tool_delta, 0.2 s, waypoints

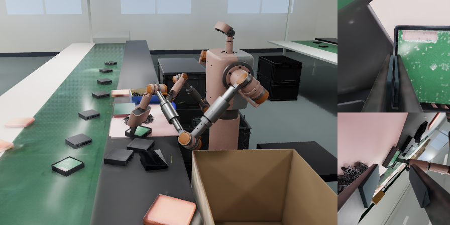R -20 615 1818, -43 42 -80, 32 -76 -57, 40. L -200 688 1570, -37 90 22, 49 -1 87, 2. Camera 729, 0 34 94, 100 0 0

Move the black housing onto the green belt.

R500500500500500500499 L501501498500500500498
